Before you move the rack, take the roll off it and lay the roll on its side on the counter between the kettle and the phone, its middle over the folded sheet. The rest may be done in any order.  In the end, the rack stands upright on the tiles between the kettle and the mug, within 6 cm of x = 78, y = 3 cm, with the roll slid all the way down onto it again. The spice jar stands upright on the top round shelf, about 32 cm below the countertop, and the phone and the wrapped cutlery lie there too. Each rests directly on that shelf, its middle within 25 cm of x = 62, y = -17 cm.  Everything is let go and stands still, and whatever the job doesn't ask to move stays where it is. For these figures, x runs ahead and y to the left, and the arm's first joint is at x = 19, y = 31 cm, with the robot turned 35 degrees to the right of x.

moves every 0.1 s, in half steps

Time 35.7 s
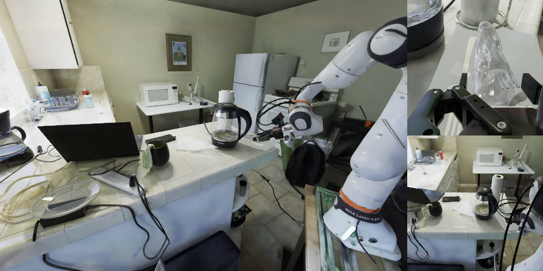C524 R580608480428546552558500581073e640488377

R503496498
R500496497
R500496497
R500496497
R500496497
R500496497
R500498497
R502498496
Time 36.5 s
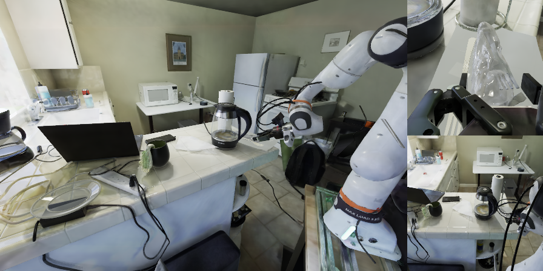C524 R580608480428546552558500581073e640488376

R502500496
R502500496
R502502496
R502502496
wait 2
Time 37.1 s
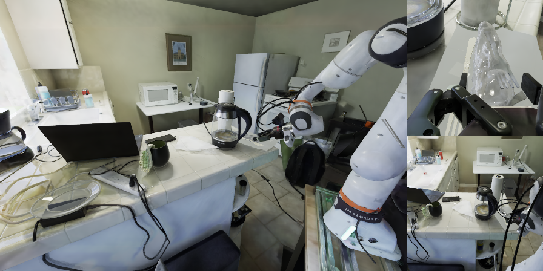C524 R580608479428546552558500581073e640488376

hold
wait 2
R500500500500500500460
R500500500500500500460
R500500500500500500460
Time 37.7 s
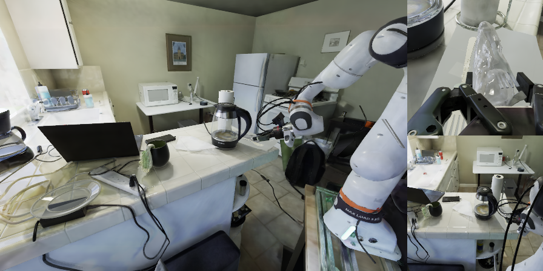C524 R580608479428546552558500581056e640488376

R500500500500500500460
R500500500500500500460
R500500500500500500460
R500500500500500500460
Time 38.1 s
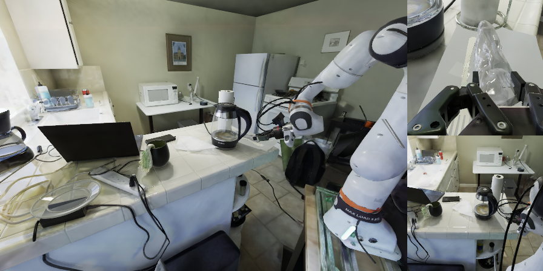C524 R580608479428546552558500581046e640487376

R500500500500500500460
R502468503
R505434507
R520424528499504498490
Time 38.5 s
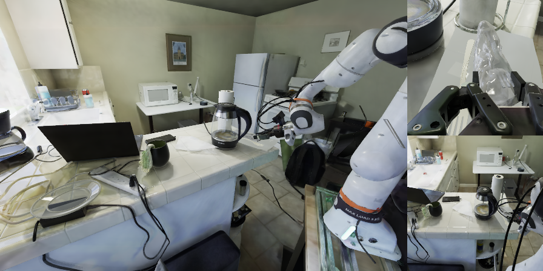C524 R581605480428546552559499581046e641487374

R532424548497508495490
R541438562497510495490
R546466573495510493490
R551488579494510492490
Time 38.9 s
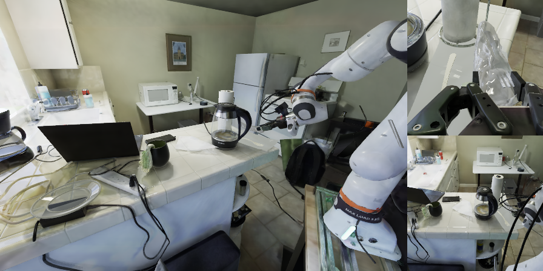C524 R588594487433548556563498578046e644486369

R556504586493510490490
R542514573493508490490
R542530576491504491490
R543542578490498490490
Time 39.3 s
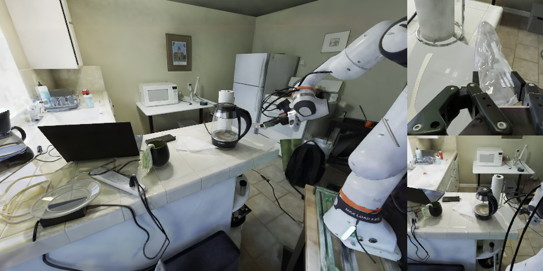C524 R595594496437551558566496575046e643487373

R550552585490496490490
R538546574491496491490
R534558569491488494490
R531568564489480495490
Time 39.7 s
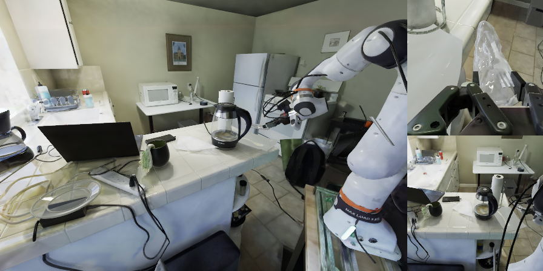C524 R603599504439556556564494576046e641489381

R537578567489474495490
R532570558490478497490
R530580552489474495490
R525588549489468495490
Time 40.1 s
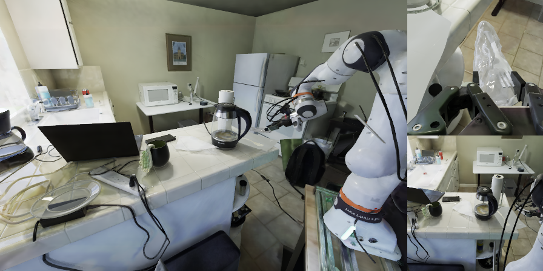C524 R609607510435559547555495583046e639493393

R525594546489464495490
R526606540488460496490
R526614533488458496490
R521612527490458497490
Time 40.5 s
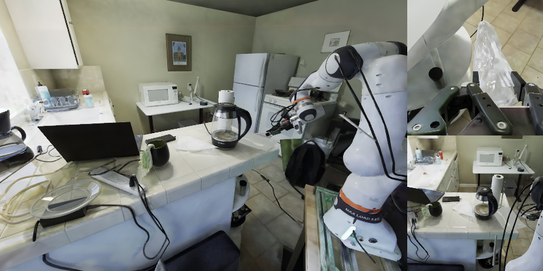C524 R613619514429562533540498591046e637500406

R511614512492458499490
R502614499494456502490
R496610488494456502490
R489606474496458505490
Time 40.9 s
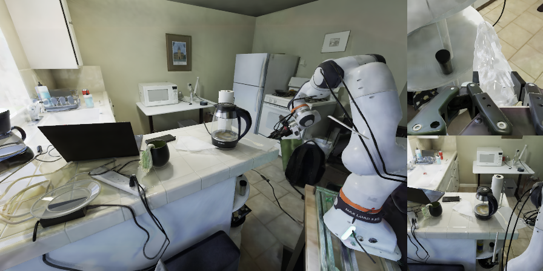C524 R614633513424562518523500597046e637510418

R481600462497462507490
R471596452497462510490
R476574459496470508490
R472566454497472510490
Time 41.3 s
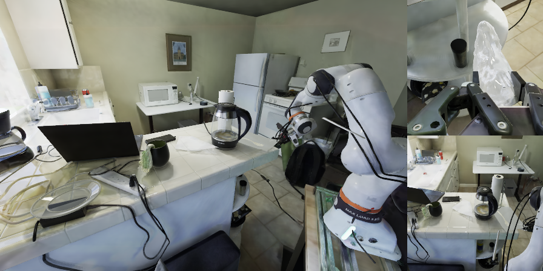C524 R610645507420560507510501600046e637517425

R467560447497474510490
R462562436498474511490
R470552443498478511490
R469554436498478511490
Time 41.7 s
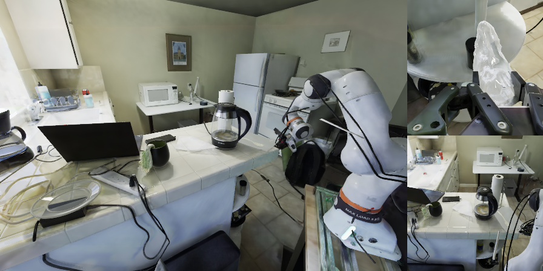C524 R605652500418557500500501600046e636522428

R466554428499478513490
R462556422498478514490
R469546432496482512490
R465550434496482512490
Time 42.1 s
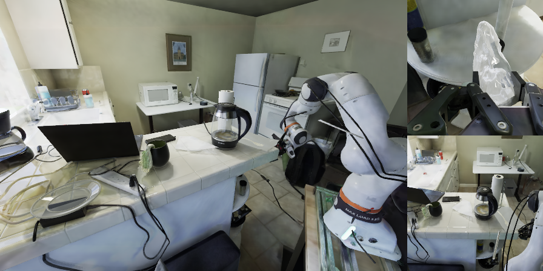C524 R599659491416553493492501600046e635525430

R461552435499482513490
R455556429499482516490
R464548442499486513490
R460552447498488511490
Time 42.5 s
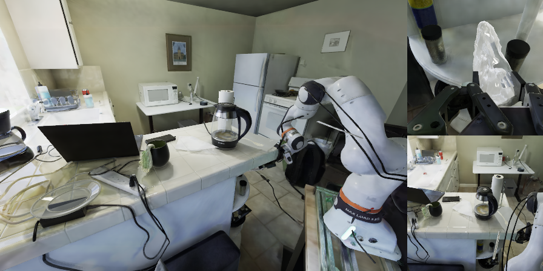C524 R593665482414550486485501599046e634529433

R452556453498490511490
R455550461500494510490
R445560468499496508490
R441568476499496506490
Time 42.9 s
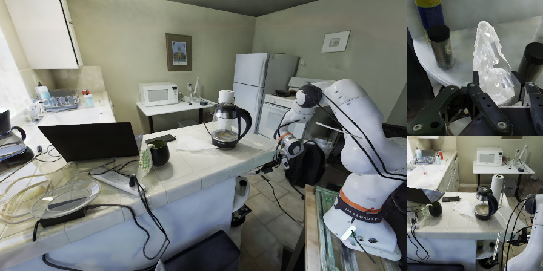C524 R586671477413546484482501598045e632534434

R447566484
R449568487
R454564491
R461560493
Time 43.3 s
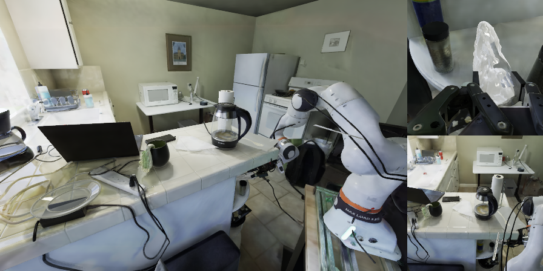C524 R579677474412545483481501598045e629539436

R468554496
R479546498
R482542498
R484540499
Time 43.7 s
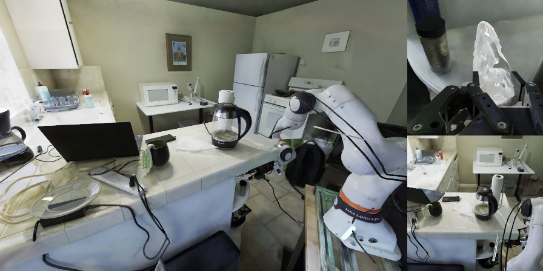C524 R576681474412545483481501598045e628542437

R485540496
R485540496
R484540494
R484540494
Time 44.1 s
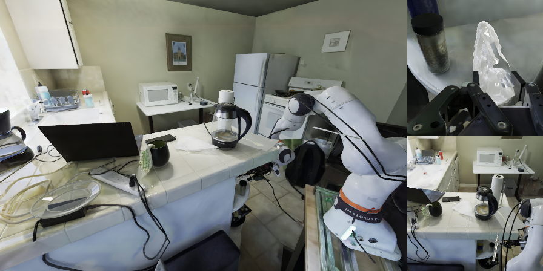C524 R574683474412545483481501598045e627544437

R487538495
R489534495
R493528497
R496526498
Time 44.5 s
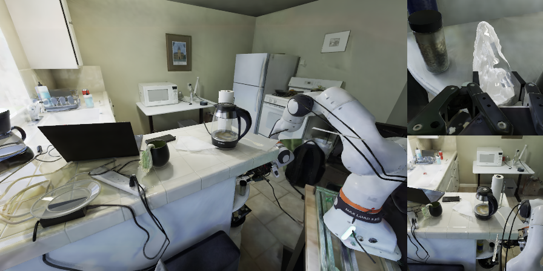C524 R573684474412545483481501598045e627545438

R496524498
R496522498
R498516497
R499510498
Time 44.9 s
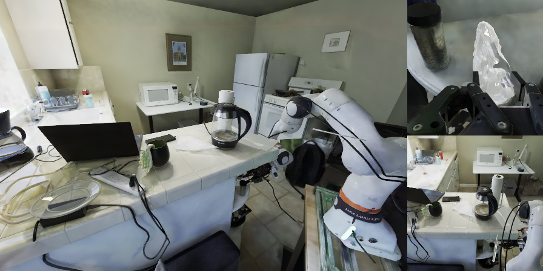C524 R572687473412545482481501598045e626547438

hold
R504498502
R504496502
R503496500
